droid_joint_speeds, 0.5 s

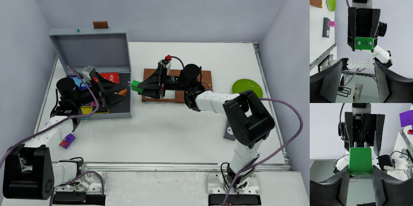R joints 32 105 56 54 -54 97, 291 60 274, 7 100 4, -6 4 -100, 36. L joints -2 68 30 29 60 -87, 275 132 269, 47 -88 -9, 11 -4 99, 56. Camera -166 6 976, 49 0 -87, 1 -100 0

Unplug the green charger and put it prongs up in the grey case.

[0.00, 0.00, -0.01, 0.03, 0.02, 0.01, 0.73, 0.00, 0.01, 0.00, 0.01, 0.00, 0.00, 0.36]
